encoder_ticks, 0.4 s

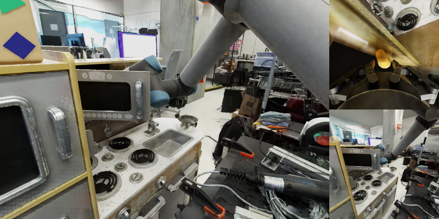R joints -195 -38 86 -184 -45 133, 843 101 273, 67 56 -49, -71 68 -19, 58. Camera 198 403 473, 61 -71 -35, -75 -66 3
-166,1612,3030,-41,1539,3557,58

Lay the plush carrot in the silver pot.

-164,1616,3025,-39,1537,3559,58
